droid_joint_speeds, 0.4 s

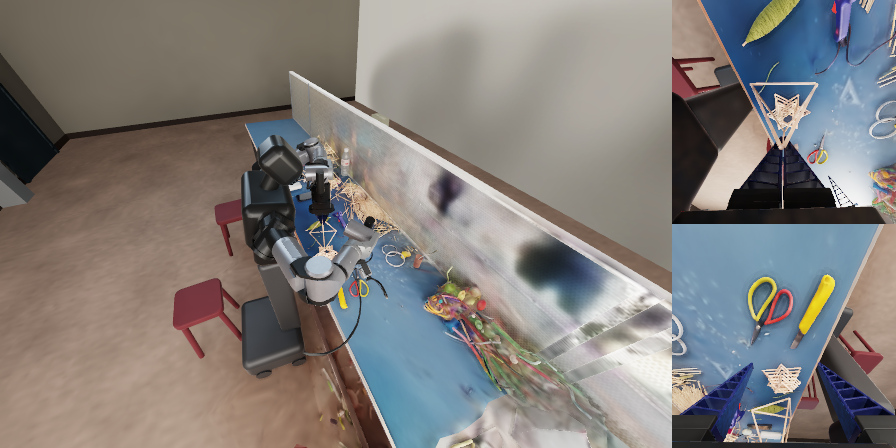R joints -53 -93 44 -122 -105 76 29, 273 -254 130, -5 17 -98, -97 -26 0, 95. L joints -103 44 -62 -121 105 91 -94, 227 2 201, -1 -1 -100, 98 -19 0, 4. Camera 28 -843 993, 22 70 -68, 95 -31 0

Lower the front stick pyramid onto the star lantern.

[0.00, 0.00, 0.00, 0.00, 0.00, 0.00, 0.00, 0.07, -0.17, -0.49, -0.09, 0.46, -0.06, -0.03, -0.07, 1.00]
